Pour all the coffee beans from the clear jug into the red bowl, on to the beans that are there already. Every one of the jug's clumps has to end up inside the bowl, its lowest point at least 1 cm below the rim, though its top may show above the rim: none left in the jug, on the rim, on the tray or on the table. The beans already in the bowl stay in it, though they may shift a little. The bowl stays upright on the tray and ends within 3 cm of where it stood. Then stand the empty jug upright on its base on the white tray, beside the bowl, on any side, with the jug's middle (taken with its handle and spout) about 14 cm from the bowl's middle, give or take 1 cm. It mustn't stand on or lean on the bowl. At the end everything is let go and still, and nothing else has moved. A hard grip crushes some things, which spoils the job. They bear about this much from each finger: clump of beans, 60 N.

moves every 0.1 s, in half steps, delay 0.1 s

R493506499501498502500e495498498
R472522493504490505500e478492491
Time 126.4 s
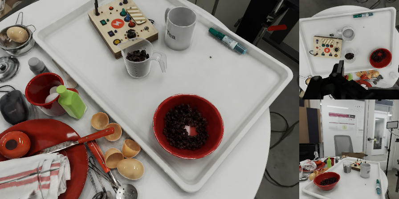C563 R541497380502600495561495421081e640436449

R444546484511478508500e451484476
R411580475519464511500e421478460
R385614463526448514500e391474438
R366646450533434518500e368476416
R357672437540418519500e354484392
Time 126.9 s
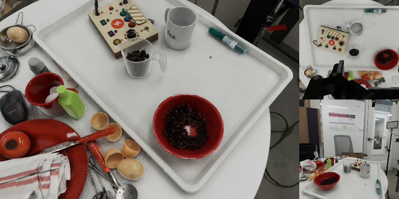C563 R527510375493600504576508436081e629434441

R360692424545404521500e349498368
R372708412551392518500e353514346
R390720402554380517500e362534328
R413728395555372514500e377554319
R439730394557366509500e396574312
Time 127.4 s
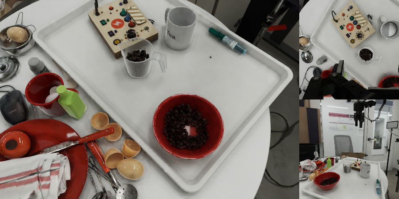C563 R506549359471594520596529502081e606436417

R467726401557364504500e421588314
R488716413556368502500e445600322
R506700429552374498500e464604338
R518680445547386496500e480602359
R523650460541402494500e492592384
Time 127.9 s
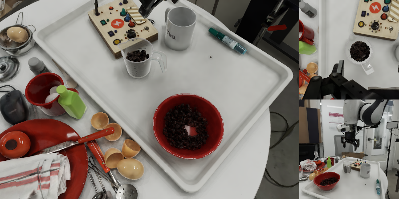C563 R508591343455587518561515578081e593451389

R521614475533420495500e500576411
R510572484523444498500e503554441
R498532490513466500500e505530469
R490506494507480501500
R487492495504488503500
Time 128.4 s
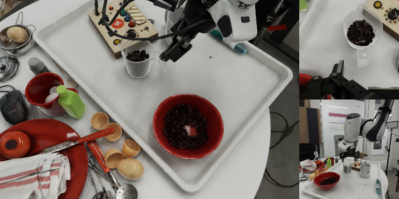C563 R513607340452587515532501595081e593462375

R489490496502492504500
R493492499501494502500
R496494500
R496496500
R498496501
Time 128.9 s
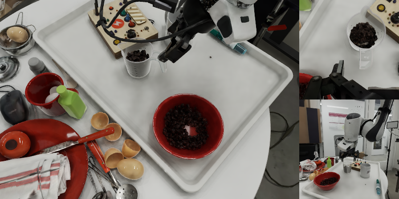C563 R511606339451586514529501596081e593462375

hold
hold
hold
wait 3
R496522502500502500486
R495540503500502500486
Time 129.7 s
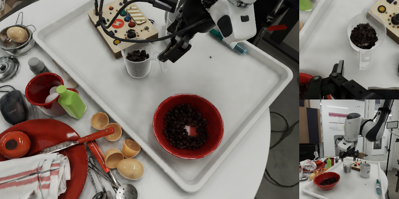C563 R511606339451586514529501596079e593463374

R493544503500502500489
R490552502
R488552499
R488548497499506503500
R489544494499506503500
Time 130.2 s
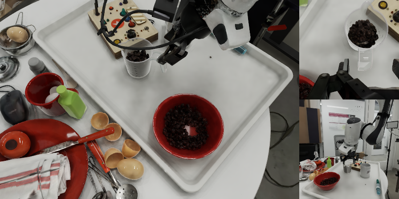C563 R511613341452586514528499596067e592467371

R489538494496506502500
R490534494496506502500
R491530495496506502500
R492530497496506502500
R494526496496506502500
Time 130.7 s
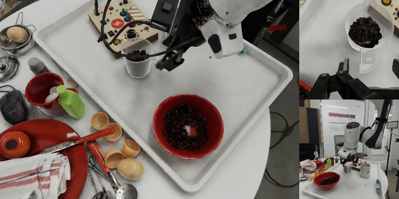C563 R510618340451586515528499596067e591471369

R494524496496506502500
R494522496498506501500
R495520498
R496516497498506501500
R496514497496506502500
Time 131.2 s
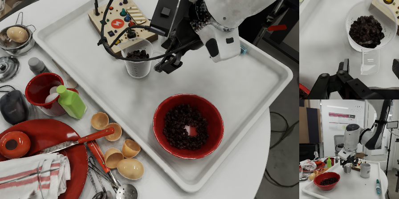C563 R510620340451586515528499596067e591473368

R496512497496506500460
R499512498496506500460
R497512499498506501460
R497510499498504501460
R499508498498504501460
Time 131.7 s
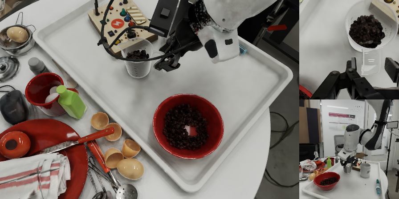C563 R509621340451586515529500596037e591474367

R499506498497502499462
R499502498499500498471
R502502499499500498474
R502502499499500498474
R504502500500500500475
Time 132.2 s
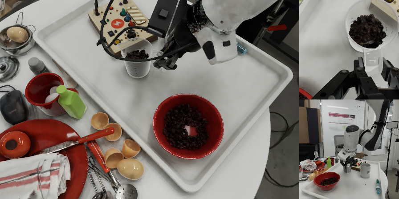C563 R509621340451586515531501595025e590475367

R504502500
R504502500
R504502500
R504502500
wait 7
R503476501
R503452501
R501414502
R500378504
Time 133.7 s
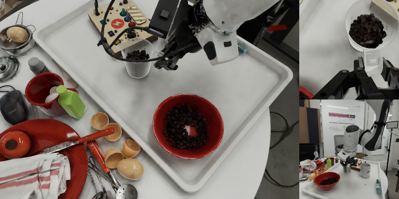C563 R509620339451586514531502595025e591472368

R498370510
R501376515
R505408520505500497490
R506440522506500495490
R504462522506500495490
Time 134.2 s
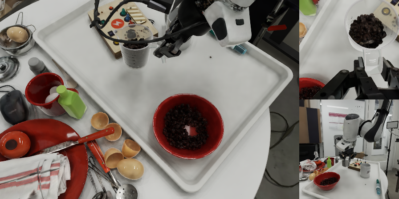C563 R509605337450586513530504595025e593463374

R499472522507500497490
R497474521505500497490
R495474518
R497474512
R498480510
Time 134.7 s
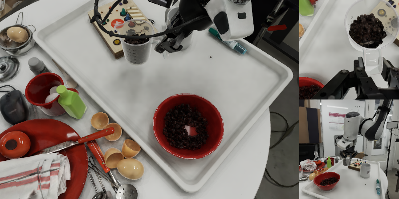C563 R509603339451586514531502595024e593460377

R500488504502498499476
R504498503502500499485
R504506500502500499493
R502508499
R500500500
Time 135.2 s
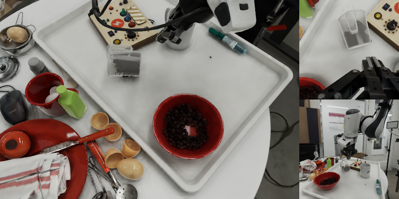C563 R510601340451586515530500595000e593458379

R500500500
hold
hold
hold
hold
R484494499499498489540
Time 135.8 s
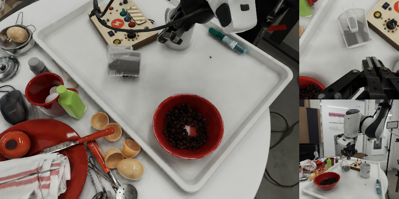C563 R510601340452586515530500595000e591458380

R468490497499496478540
R445486497499492465540
R424480498497490457540
R414482496498490453540
R413490493497488451539
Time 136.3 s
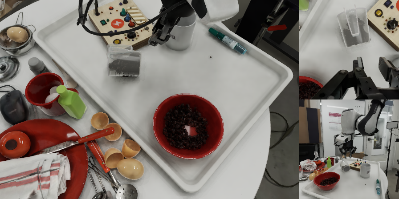C563 R503599342471595515527493596036e581458388

R417502488496488449531
R420516480496488449522
R418534477496488449514
R417544475497490451506
R431550475496494464500
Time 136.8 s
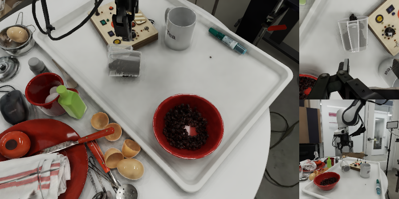C563 R491594343502599513516487598067e567465397

R434552478496496469500
R442552481498496472500
R448546483497496475500
R448542484497498479500
R454542486499500483500
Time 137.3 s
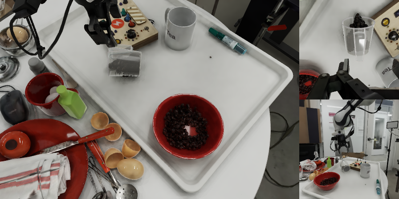C563 R483597341520597512509486599067e557479396

R457542489499500485500
R461542492499500487500
R463542491499500487500
R464542495499502487500
R470540497498502492500
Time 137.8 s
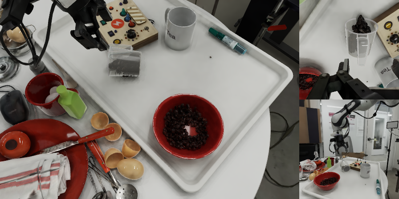C563 R479598340529595513505485599067e552491395

R474540497
R481538498
R487534500
R489530501
R490530502
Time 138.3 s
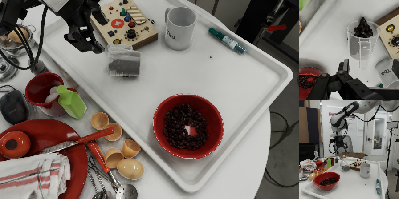C563 R477600340531594512505486599067e551498394

R492528502
R493520503
R495510503
R496500502
R496494502
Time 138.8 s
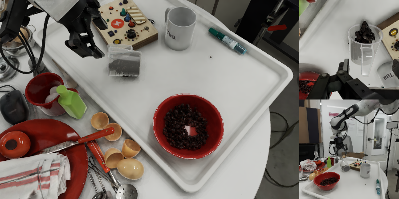C563 R476604340531594511506486599067e550501394

R499492503
R501496502
R504498503
R504498503
R504498503
R504498503
R503498501
R504498500
R504498500
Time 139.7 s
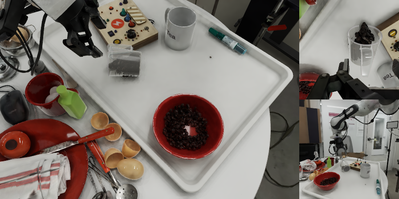C563 R476603340531594511506486599067e550502394

hold
hold
R502498504
hold
hold
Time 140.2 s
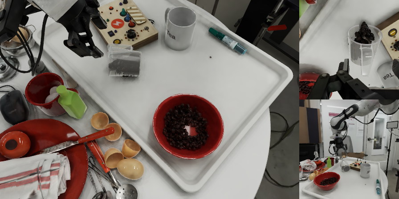C563 R476603340531594512506485599067e550501393

hold
hold
hold
hold
hold
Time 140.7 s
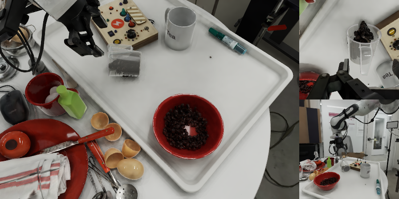C563 R477603340531594512506485599067e550501394

R504520500501500502500
R510534502502500504500
R510534502
R511536504
R509532505
R504526505
R504522503
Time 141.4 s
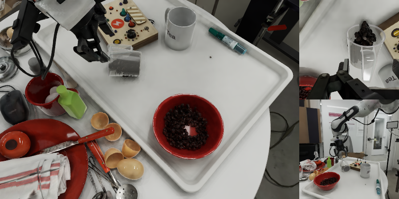C563 R479610341531594512507485599067e550501394

R501520502
R501516502
R500514500
R498514501
R498514501
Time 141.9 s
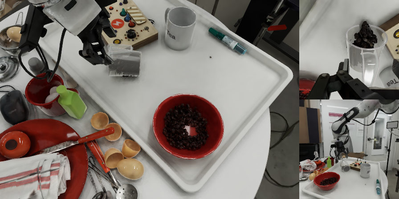C563 R480613342531594513507485599067e550501394

R497512499
R497510499
R495508498
R495506498
R493506499
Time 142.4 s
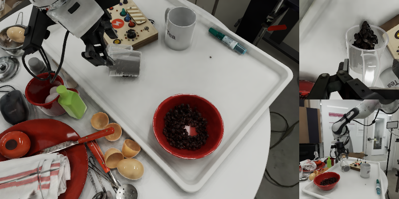C563 R481614342531594513507484599067e550500394

R493504499500498504460
R492504497500498504460
R494504496500498504460
R495502498500498504460
R495502498502498504460
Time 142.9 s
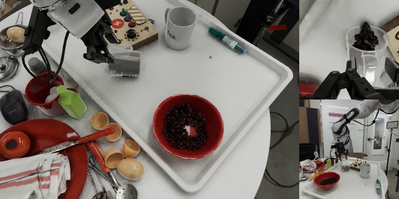C563 R481615342530595512507485599037e550500394

R496500500502498504462
R497500499501498502471
R499500498501500502474
R500500500501500502474
R500500500500500500474
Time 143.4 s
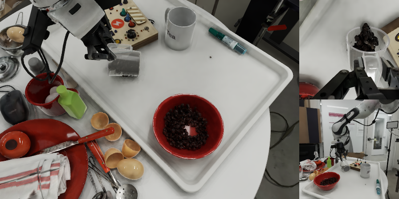C563 R480615342529595513506485599025e551500394

hold
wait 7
R509486500498500510490
R518470500497500521490
R535448499495500536490
R555426503494498545490
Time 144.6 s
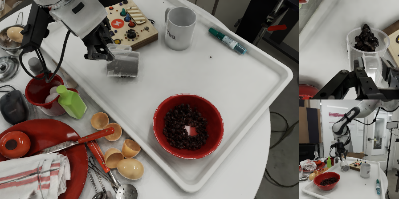C563 R479614340520597511508488599025e553492394

R577414508496498548490
R601416523500498547490
R625436541503500545490
R633456552503500543490
R624464552499502545490
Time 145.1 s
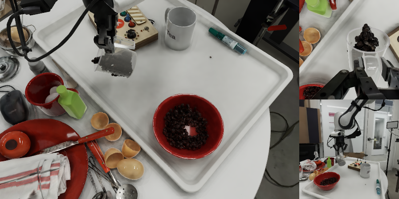C563 R487598335485599506508496600025e567467394

R601450541496502548490
R568442528494502543490
R548440517493504537490
R525450510493504523490
R503462507495504513490
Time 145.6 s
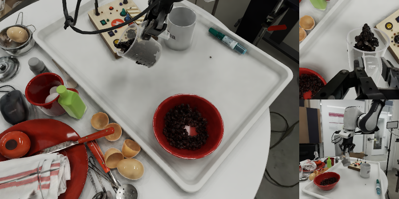C563 R503593340462592504508499600025e582454392

R490472502497504508490
R480476500497502508490
R479480497498502505490
R482480495498502505490
R484482494
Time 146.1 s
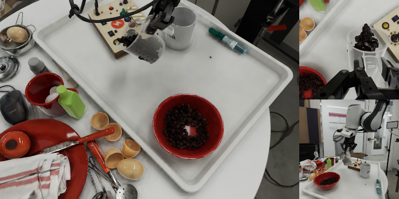C563 R503591341460592503509500600025e586452392

R488486493
R490492494
R494498496
R495502498
R497504499
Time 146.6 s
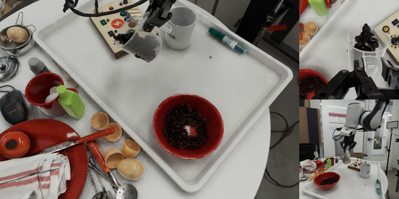C563 R502589340458591503510502600025e586451392

R498504501
R498504501
R498504501
R498504501
R498504501
R498504501
R498504501
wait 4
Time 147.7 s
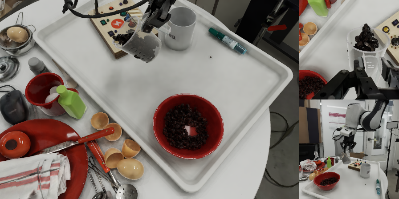C563 R501590340458591503510501600025e587452391

hold
R517500481499502498490
R534500464499504498490
R552500442500508496490
R563498428499510494490
R569498421498512492490
R567498422498512492490
R564500426498512492490
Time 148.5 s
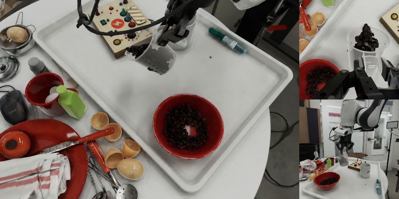C563 R512589328461592505515501599025e589452388

R563500426498512492490
R561502427498514490490
R560504425498514490490
R559504424497516488490
R561506423497516488490
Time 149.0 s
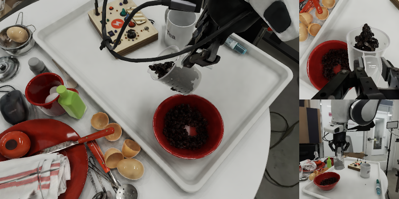C563 R523589315466594507523501597025e592453385

R560506421496516486490
R559506419496518486490
R557506418495520485490
R556506416494520483490
R553508415492524477490
